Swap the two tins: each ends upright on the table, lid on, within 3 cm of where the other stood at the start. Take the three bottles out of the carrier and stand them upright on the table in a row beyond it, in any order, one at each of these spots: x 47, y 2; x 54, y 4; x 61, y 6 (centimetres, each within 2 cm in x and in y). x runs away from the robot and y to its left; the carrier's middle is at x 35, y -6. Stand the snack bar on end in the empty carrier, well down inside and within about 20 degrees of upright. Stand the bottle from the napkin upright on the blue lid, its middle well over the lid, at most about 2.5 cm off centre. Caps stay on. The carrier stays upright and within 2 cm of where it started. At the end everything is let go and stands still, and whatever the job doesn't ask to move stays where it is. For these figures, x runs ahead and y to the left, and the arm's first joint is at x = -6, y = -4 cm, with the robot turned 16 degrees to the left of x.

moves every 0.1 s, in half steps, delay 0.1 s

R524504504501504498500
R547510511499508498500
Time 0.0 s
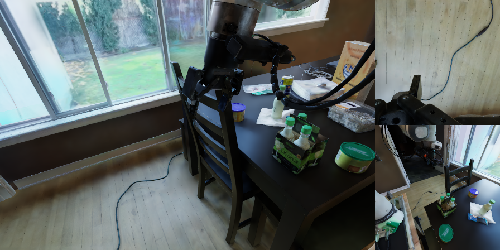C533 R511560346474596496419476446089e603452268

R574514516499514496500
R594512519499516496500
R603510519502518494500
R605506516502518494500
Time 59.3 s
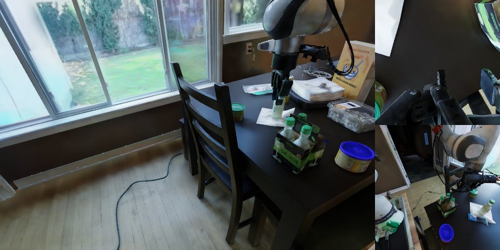C533 R581582401499600496497496400042e599458301

R547462426509446498500
R535470447509460498500
R533476453509464498500
R531484461507468498500
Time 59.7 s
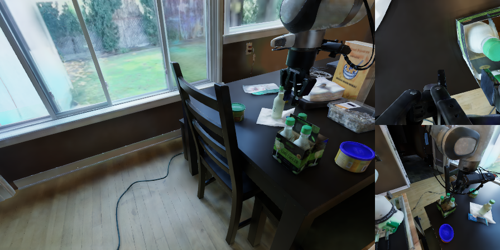C533 R586578391499600497517497402042e601454290

R530488465507470498500
R530490473507476498500
R526496482507478498500
R523502490507480498500
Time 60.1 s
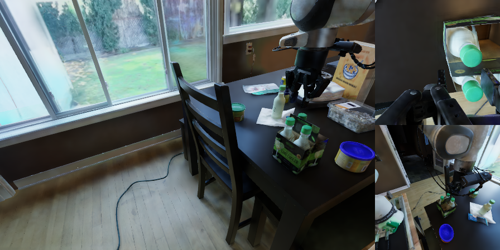C533 R589577385499600497531497405042e603453284

R520506495507482498500
R519510499507484498500
R518510503509486498500
R518508503509486498500
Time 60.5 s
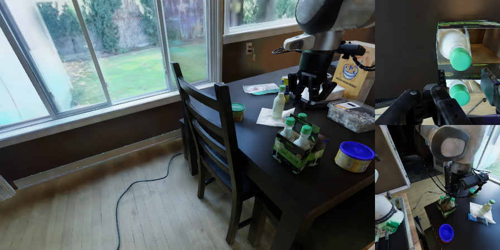C533 R590579381499600497539497408042e603452282

R518506503507486498500
R515500506507490498500
R513496512507494496500
R510494515507496496500
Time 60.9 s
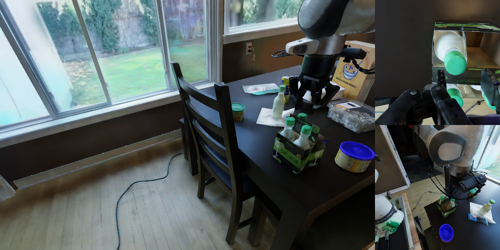C533 R591581380499600497544498410042e603452281

R510494515507498498500
R508494515507498498500
R508494515507498498500
R507494512507498498500
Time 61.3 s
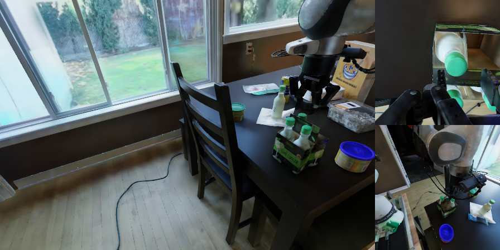C533 R592581381499600498545499410042e603452281

R506496508
R503498503
hold
hold
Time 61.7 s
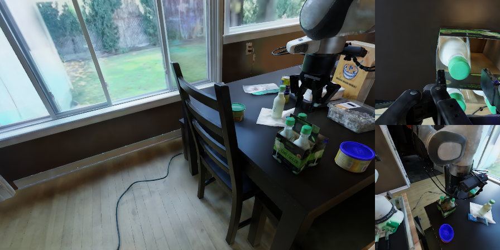C533 R592580382500600500545500411042e604452281

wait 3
R499514502
R499526502
R499528502
R499534502
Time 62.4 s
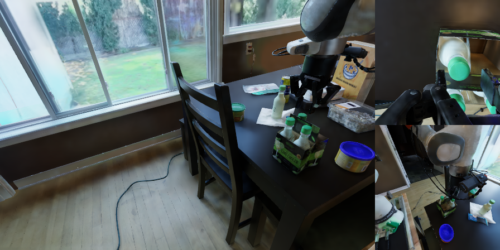C533 R592581381500600501545501411042e604452281

R499534504
R500534506
R500532506
R500526506
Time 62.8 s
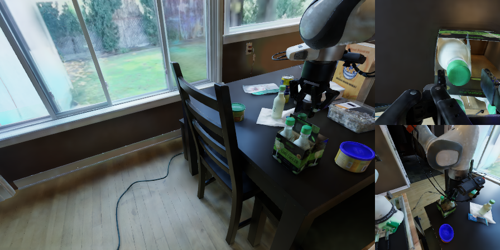C533 R593585381500600501545501411042e603452283

R498524506
R498526508
R498524506
R498520506
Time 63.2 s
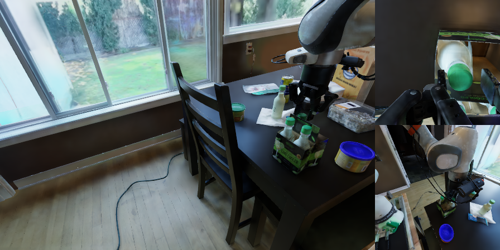C533 R593587381500600501545501411042e603453285

R498516506
R498512506
R498510506
R498508506
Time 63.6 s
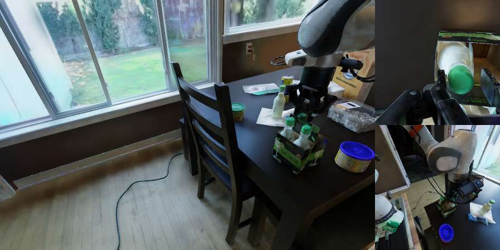C533 R593588381500600501545501411042e603453286

R498506506
R498502506
R498500508
R498498506
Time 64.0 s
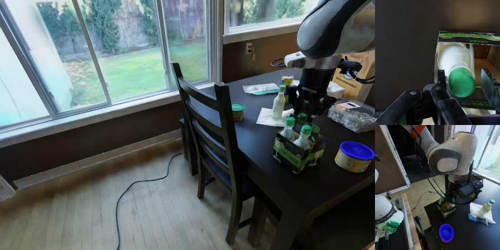C533 R593589382500600500545500411042e603453287

hold
hold
hold
hold
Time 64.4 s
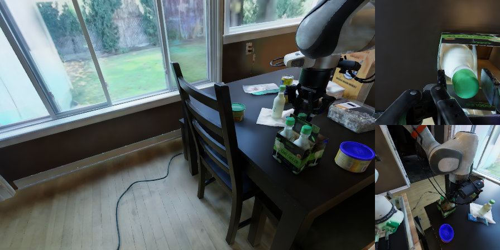C533 R593589382500600501545501411042e603453288

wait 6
R499500498498500499472
R499500498498500499472
R499498498498500499475
R498498499500500500485
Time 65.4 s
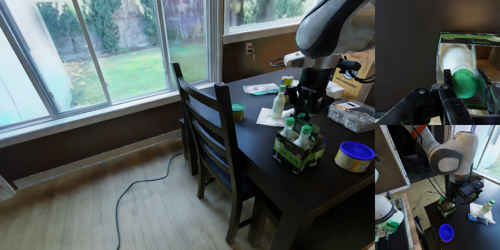C533 R593589382500600500545500411028e603453288

R498498499500500500488
R498498499500500500488
R498498499500500500488
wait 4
R499474502
R499452504
R498412506
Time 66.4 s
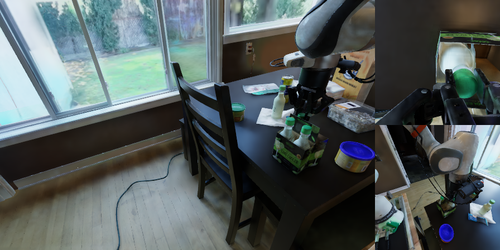C533 R592588382500600499545499411026e603453286

R498382506
R499360502
R502352501
R503368497
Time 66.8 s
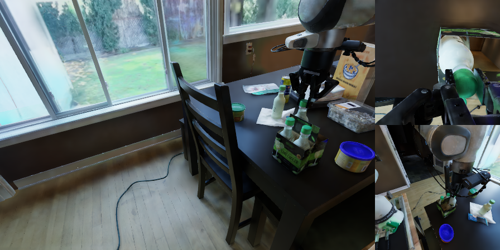C533 R592572383500600498545499411026e604452278

R503388497
R503430497
R502464499
R504488501
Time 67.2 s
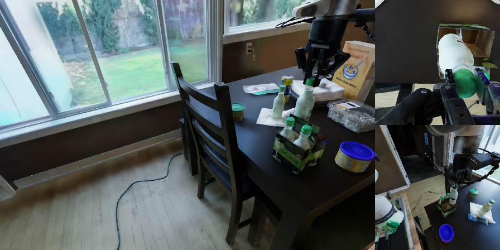C533 R592558382500600500545500411026e605451270

R503498503
R503500503
R503500503
hold
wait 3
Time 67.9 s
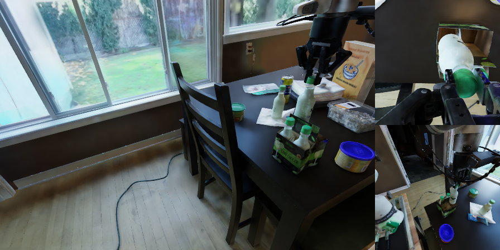C533 R592558382500600500545500411026e605451270

hold
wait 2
R498480516
R495462528
R490468553
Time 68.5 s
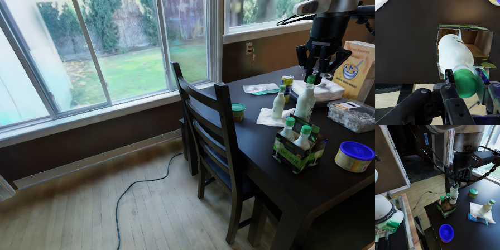C533 R592556384500600501545501411026e605451271

R485484572
R478512583
R474534590494500500490
R463546590494500500490
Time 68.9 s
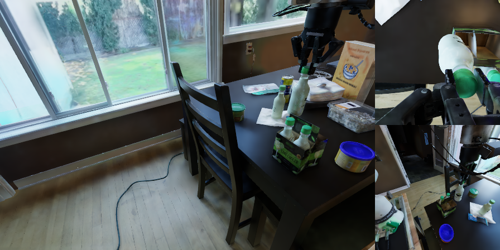C533 R590553393501600502545502411026e604452278

R453550589
R444548586
R434546582
R429544578
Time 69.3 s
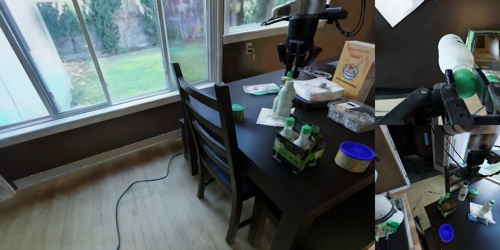C533 R584560404502600500545499411026e601454291

R424542575
R423544570
R422544568
R420544565
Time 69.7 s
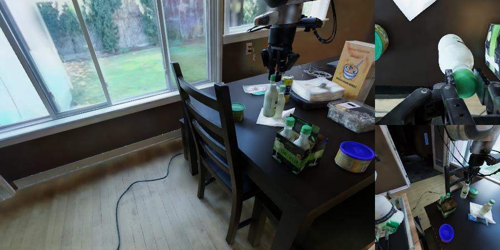C533 R574565412502600500546499411026e597458302

R418546565
R418546565
R418548565
R423554564
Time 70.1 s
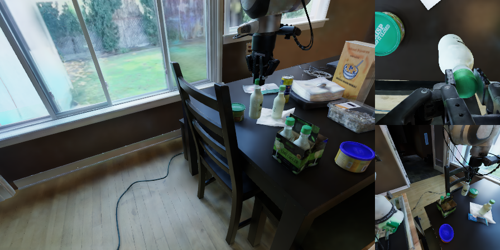C533 R563571420502600500545499411026e593463311

R426556561
R448546548
R458548542
R465548536
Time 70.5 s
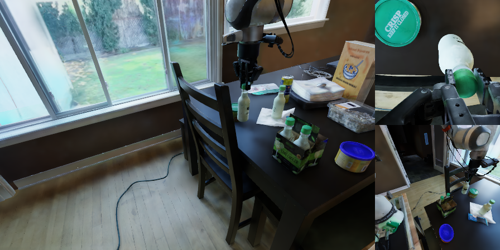C533 R554578425502600500545499411027e589469319

R468546533
R474540526
R480538520
R488534515
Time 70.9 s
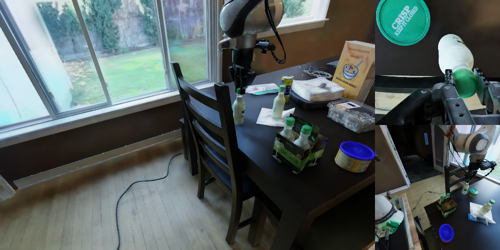C533 R551583428501600500545499411027e587472323

R491532512
R493530511
R494528509
R494528509
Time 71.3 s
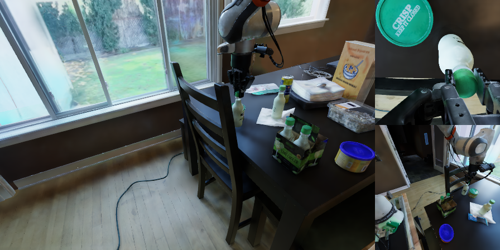C533 R551586429501600500545499411027e586474324

R494528507
R494524507
R494518507
R495514505
